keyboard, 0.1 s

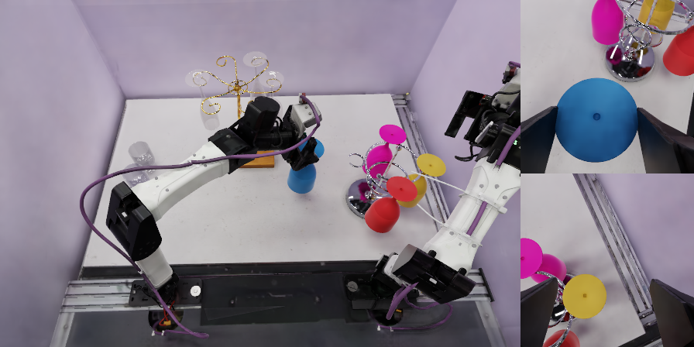R 483 569 471, 34 52 79, 92 0 -40, 90. L 115 661 499, 88 37 31, 34 0 -94, 75. Camera 954, -2 84 53, 100 2 0

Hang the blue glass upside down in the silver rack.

L> d8 f3 s1 x41
